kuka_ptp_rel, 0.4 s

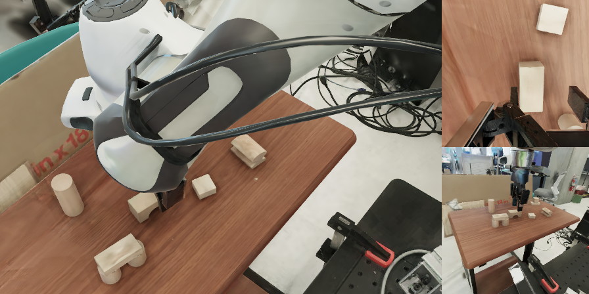R joints 0 26 6 -120 -7 146 -68, 576 62 55, -1 -2 -100, -98 18 1, 60. Camera 199 333 749, 41 -45 -79, -74 -67 0

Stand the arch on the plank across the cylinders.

PTP_REL {A1 0.55, A2 -0.03, A3 -0.58, A4 -0.05, A5 0.56, A6 0.16, A7 -0.45}
GRIP(60.0)
